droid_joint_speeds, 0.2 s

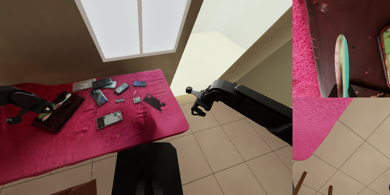R joints -28 54 48 -109 -55 10 87, 436 -273 112, 0 0 -100, 79 -61 0, 99. L joints 74 -79 -115 74 -99 21 46, 418 564 91, 1 -1 -100, 35 94 -1, 9. Torso joints 61. Base. Camera 220 24 563, 53 -1 -85, 0 -100 1

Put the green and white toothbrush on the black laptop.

[0.00, 0.00, 0.00, 0.00, 0.00, 0.00, 0.00, 0.01, -0.02, 0.00, -0.02, -0.14, -0.12, 0.20, -0.10, 0.97, 0.000, 0.000, 0.000, 0.00]
